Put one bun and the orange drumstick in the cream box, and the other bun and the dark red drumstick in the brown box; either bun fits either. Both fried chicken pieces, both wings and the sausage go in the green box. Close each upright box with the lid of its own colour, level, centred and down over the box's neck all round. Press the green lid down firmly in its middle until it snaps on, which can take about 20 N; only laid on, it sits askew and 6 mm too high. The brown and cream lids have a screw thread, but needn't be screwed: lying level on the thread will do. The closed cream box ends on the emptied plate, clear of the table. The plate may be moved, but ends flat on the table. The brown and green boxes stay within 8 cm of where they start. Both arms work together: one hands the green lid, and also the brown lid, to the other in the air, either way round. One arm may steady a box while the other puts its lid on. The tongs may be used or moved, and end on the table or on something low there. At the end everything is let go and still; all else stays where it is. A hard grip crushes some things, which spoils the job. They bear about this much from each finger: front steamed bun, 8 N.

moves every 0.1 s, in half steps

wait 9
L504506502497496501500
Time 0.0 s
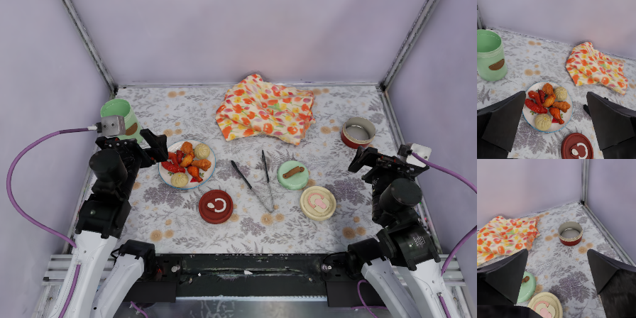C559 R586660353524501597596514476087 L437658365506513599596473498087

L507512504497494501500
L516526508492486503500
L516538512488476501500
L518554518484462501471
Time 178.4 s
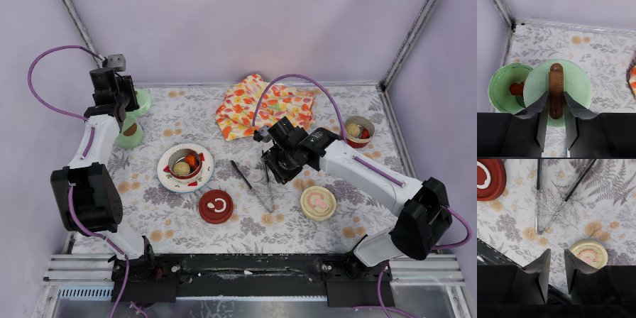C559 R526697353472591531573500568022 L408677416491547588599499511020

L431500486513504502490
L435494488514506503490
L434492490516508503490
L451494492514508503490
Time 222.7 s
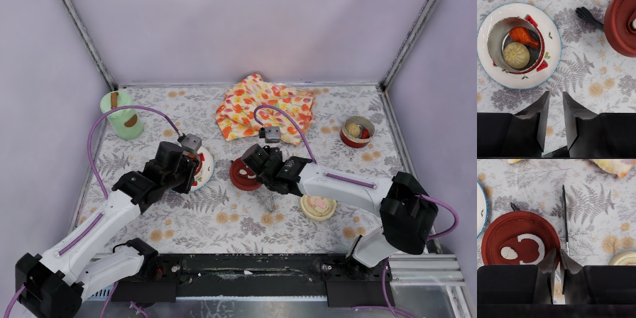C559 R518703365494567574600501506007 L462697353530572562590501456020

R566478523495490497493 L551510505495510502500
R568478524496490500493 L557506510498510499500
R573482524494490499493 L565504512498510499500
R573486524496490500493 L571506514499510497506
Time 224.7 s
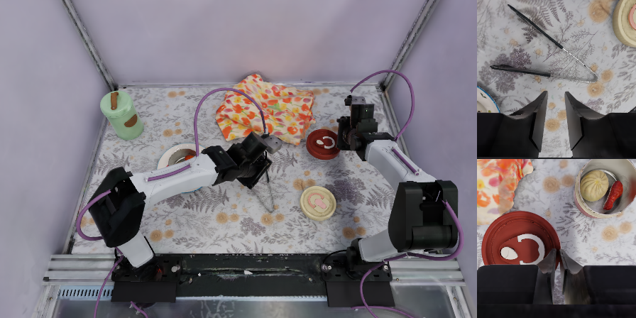C559 R582705392505572570600499493007 L511705358542581541569501428025

R545490553509484504493 L575518497497514501500
R542482556512484503493 L578526491494516504500
R538478554512484503493 L582530491493518505500
R523478544512482503493 L569526491495516506500
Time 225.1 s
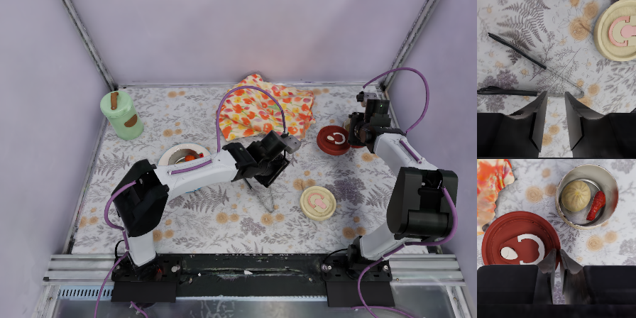C559 R591706396506571570600499493007 L522706359545581538565500424025

R515478538509484504493 L568532489494516508500
R506480529509484504493 L565536485493518510500
R498480528509484504493 L556532485494516508500
R494484522507486504493 L555536487493516510500
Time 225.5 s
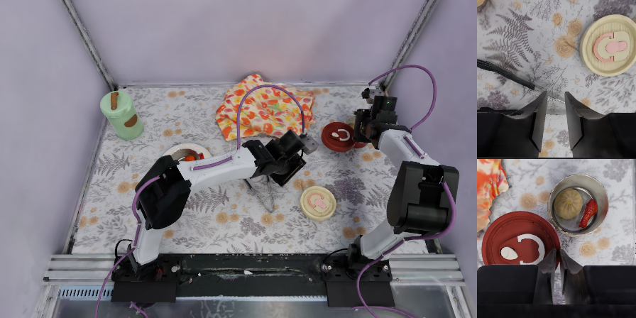C559 R595705399505571571600499493007 L534709360547582534559500419025

R489484517507486504493 L546538483492514512500
R487482518507486504493 L553534483493514510500
R487482518507486504493 L535532484494512508500
R487482518507486504493 L523532480493510510500
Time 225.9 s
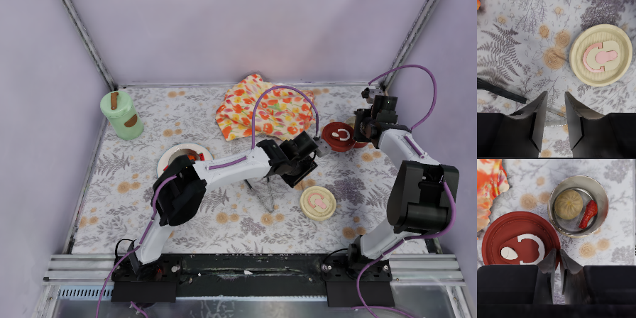C559 R595705400505570571600499494007 L542711360547583531554500416025

R489484514507488504493 L520530481493510510500
R491490509505492504493 L525526485494510508500
R496496505503494504493 L521528484494510508500
R498498504 L515532483494508508500
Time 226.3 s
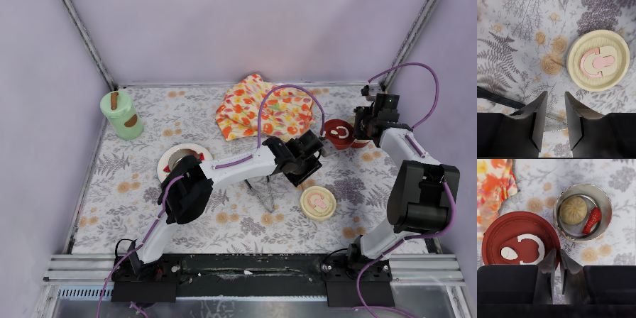C559 R594703401499569573600501500007 L546712360547583529552500415025

L511530481494508508500
L514528480495508506500
L516528481495508506500
L513526482495506506500
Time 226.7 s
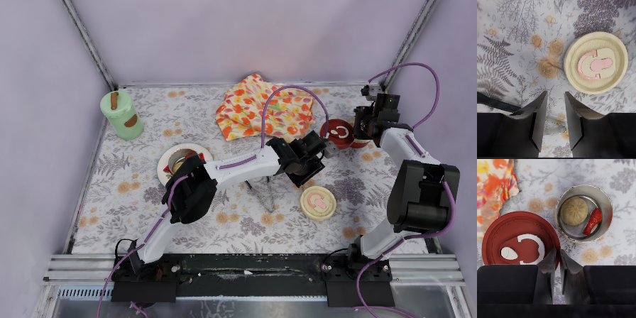C559 R594703402499568573600502500007 L548713360547584527550500414025

L509524482496506507500
L503524484496504507500
L500522482496504507500
L501522485495504506500
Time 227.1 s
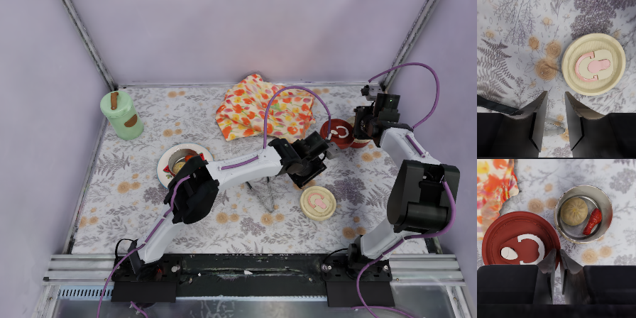C559 R594703402499568573600502500007 L549713360547584527549500413025

L501522485495504506500
L499520488496502505500
L498514490
L498506495
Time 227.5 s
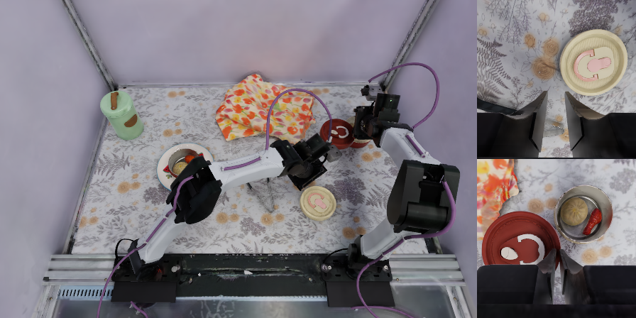C559 R594703402499568573600502500007 L549716359545586525548500413025

L497504496
L496504498
L496502498
L496502498
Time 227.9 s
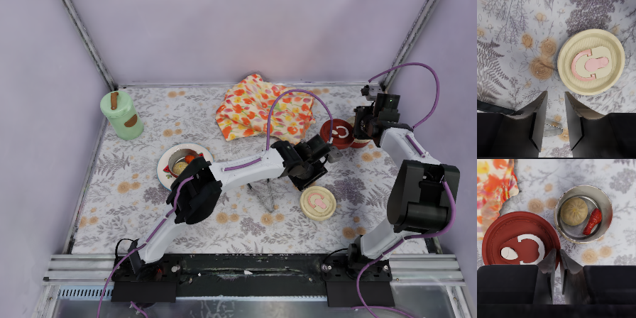C559 R594703402499568573600502500007 L549716358546586524548499412025

L498502499
L498502499
hold
hold
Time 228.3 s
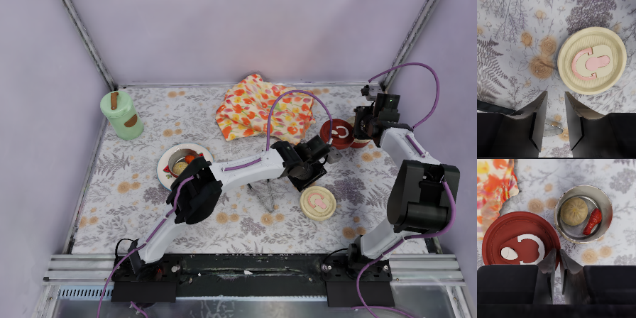C559 R594703402499568573600502500007 L549716357545586524548499412025

hold
L502496501
L502496501
R505500503 L509500504
R512502508 L515506505
R534504521 L531518510
R552506530 L546528516503500499500
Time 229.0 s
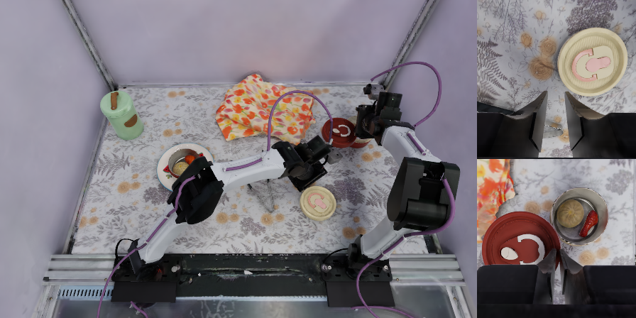C559 R597703404500568573600502498007 L550718358545586524548499412025

R567508540 L548530519
R571510541 L541528516
R544508528498492499493 L524516510
R542510527498492499493 L514502509
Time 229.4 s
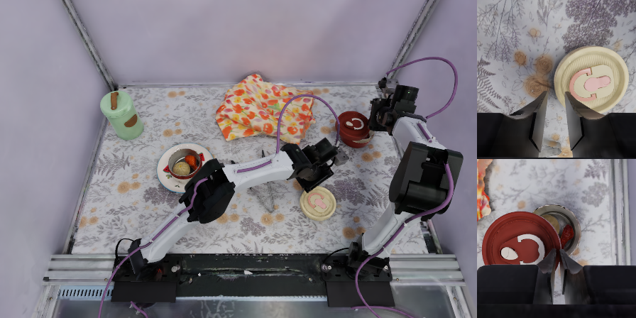C559 R610704411503567574600501495007 L556723359546586524547499412025

R542510527496490500493 L505498507
R539510526497490501493 L505496507
R541520520495492502493 L505496507
R533528510492492503493 L504498506
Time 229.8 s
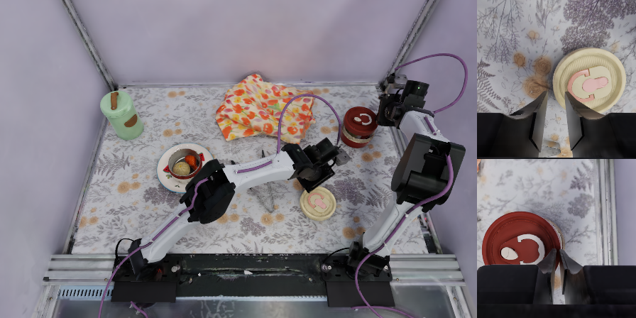C559 R618705417503567574600500496007 L557722359546585524546499411025

R518530509494490504493 L502506505
R509534504495492502493 L498512504
R496530494495492502493 L496520503
R489524495496492503493 L498524504
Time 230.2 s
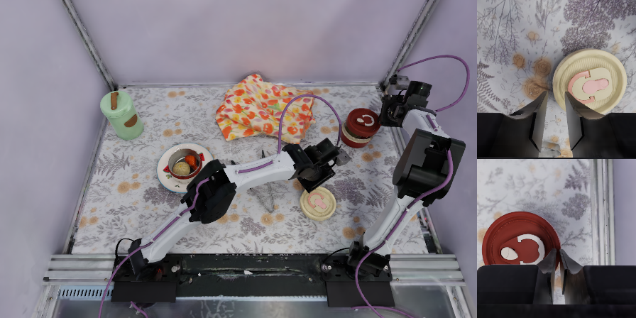C559 R621709418503568573600500496007 L557723360546586523547499412025

R488516497499492502493 L498530504
R488514497499492502493 L498538504
R489514495498494504493 L498544504
R488516492496494503493 L500544504
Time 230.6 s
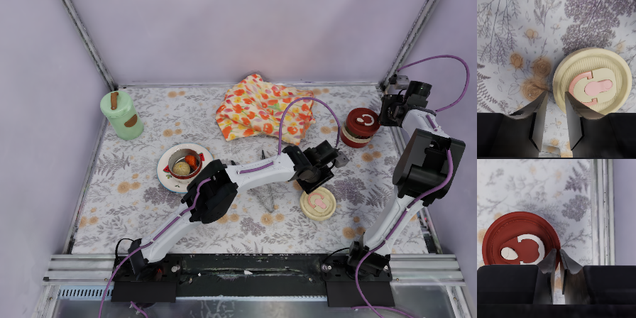C559 R621709419502568574600500497007 L557726359545586523547499412025

R488516492496494503493 L502536505
R488514492496494503493 L502528505
R490516493496494503493 L503518504
R491520491 L501514503
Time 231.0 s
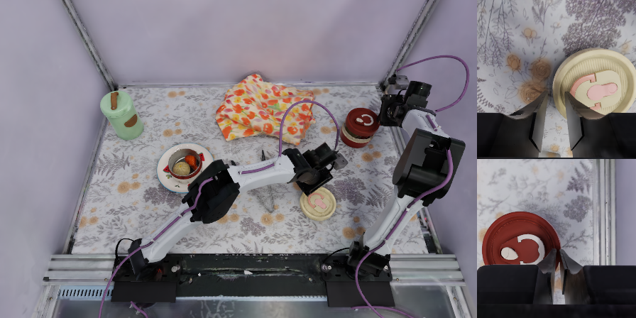C559 R621709419500567574600501499007 L557728360545586523547499412025

R494524490 L501512503
R497524492 L501514503
R499522497 L499512502
R501522498 L499510502
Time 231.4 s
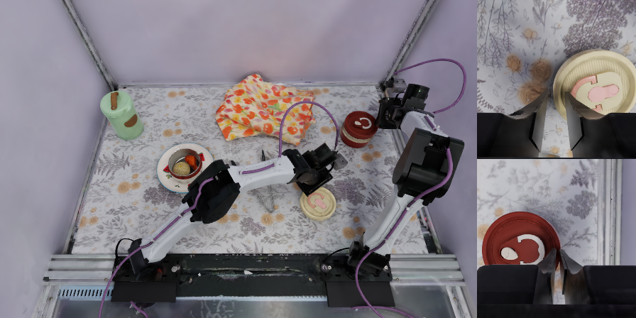C559 R620712418499569573600502500007 L557729360546586524547499412025

R501520498 L499508502
R501520498 L497508501
R503518499 L497508501502500501474
R503514499 L496508500502500501474
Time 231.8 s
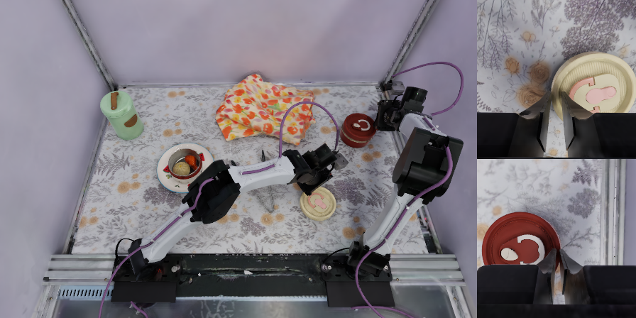C559 R620715418498569573600502500007 L558729360547585524547499412012

R503506499 L493506501501500503484
L490508502500500504493
L492504503500500504493
L493500505500500504493
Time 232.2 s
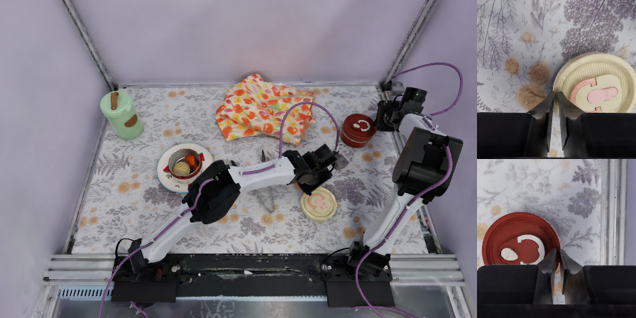C559 R620715418498569573600502500007 L558729360547585524547499412007

L496482507
L500466509
L496436509500496504493
L492410507501494503493
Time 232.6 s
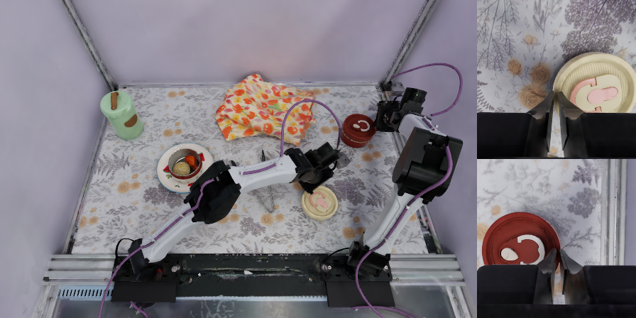C559 R620715418498569573600502500007 L559726360546585525548500412008

L489418504499494502493
L477410502499490502493
L464404500497484501493
L461398503497482501493
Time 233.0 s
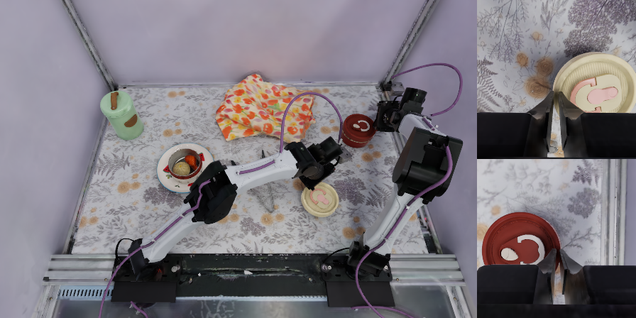C559 R620715418498569573600502500007 L557721360543587526551500414008

L452376508502480496493
L446352514504478491493
L453366515505482489493
L450374516504484491493
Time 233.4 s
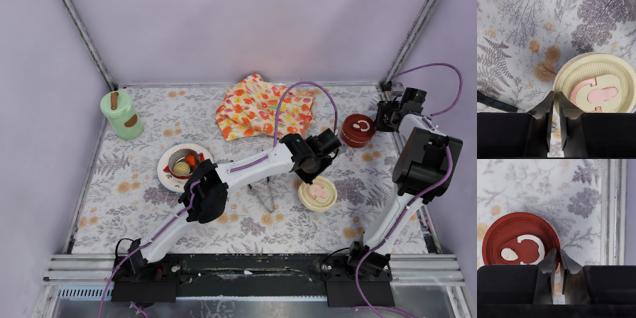C559 R620715418498569573600502500007 L552709361540587530558501419008

L433398514503482495493
L414414512501480498493
L407416513501480498493
L404412518503480495493
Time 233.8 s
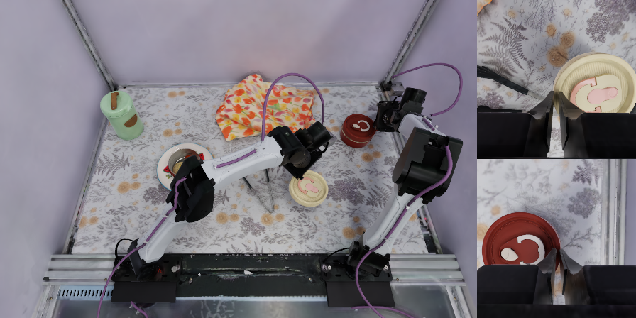C559 R620715418498569573600502500007 L542704362536588532564501424008

L405412522504480491493
L411426519504482491493
L414438521507482490493
L417444524508482488493
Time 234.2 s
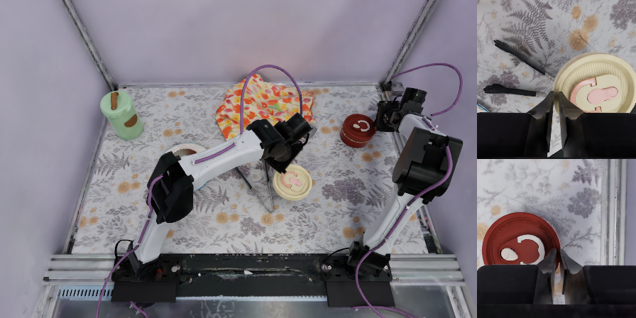C559 R620715418498569573600502500007 L528700364532589534571501430008

L414450525508482488493
L413452529508482488493
L412454530511482487493
L415460528510484489493
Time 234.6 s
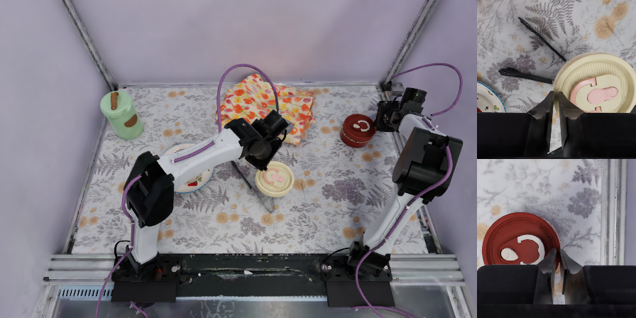C559 R620715418498569573600502500007 L513700366528589536577501437008

L414466525510486489493
L417470529510486489493
L418472527510488489493
L418474527510490489493
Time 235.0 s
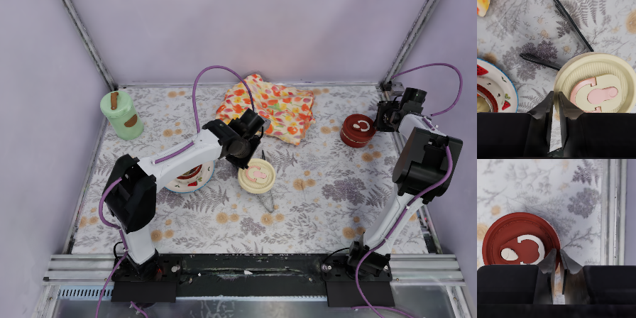C559 R620715418498569573600502500007 L501702369525589539583501444008

L421474526510494489493
L422478524511494492493
L420478523511496492493
L421480521509498491493
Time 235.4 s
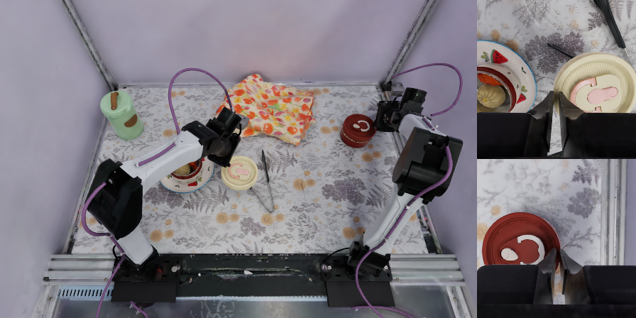C559 R620715418499569573600502500007 L485704372521588542588502452008

L426478520509498491493
L447474517509502491493
L460472514511504492493
L470472512508506493493
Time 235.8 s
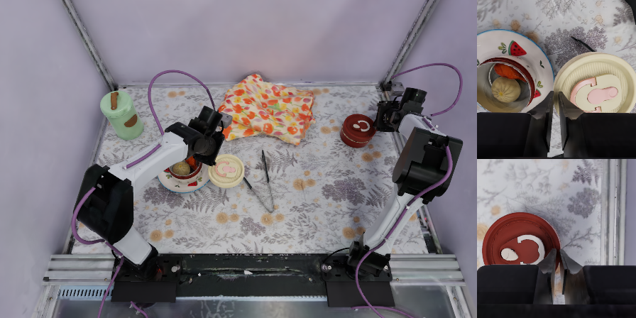C559 R620715418499569573600502500007 L475705374520588544590501456008

L468474511508504493493
L470472512508504493493
L474472507508504493493
L481472506508506493493
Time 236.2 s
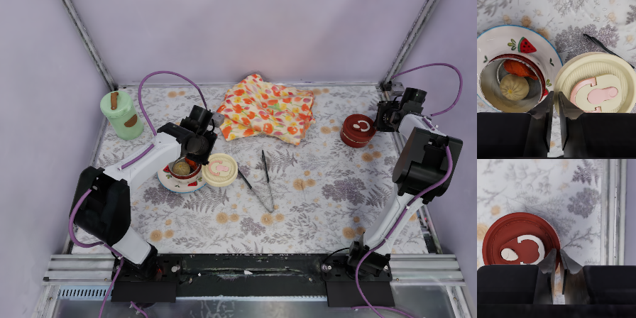C559 R620715418499569573600502500007 L469706375520588544590501457008

L488470505508506493493
L488472505507506495493
L488472505507506495493
L484472506507506495493
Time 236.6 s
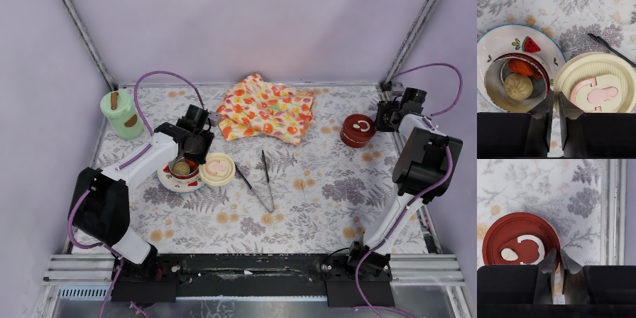C559 R620715418499569573600502500007 L467706376520588544591501458008

L488472503507506495493
L492470503507506495493
L499470502508506493493
L502470501508506493493
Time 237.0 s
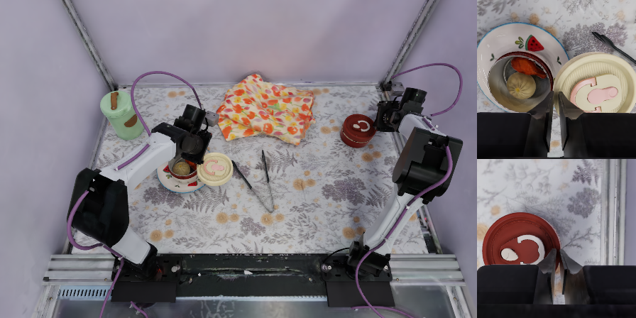C559 R620715418499569573600502500007 L466706376519588544591501458008

L501470503507506495493
L501470503507506495493
L501472503507504495493
L503480504504504495493
